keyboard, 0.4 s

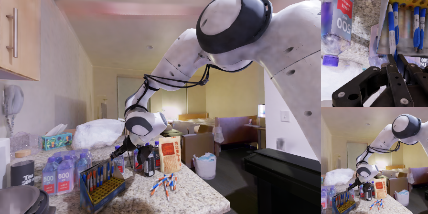R -248 245 631, -76 58 30, -31 9 -95, 11. Camera 417, 0 -1 100, 100 2 0

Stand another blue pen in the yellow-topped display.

> r1 x11
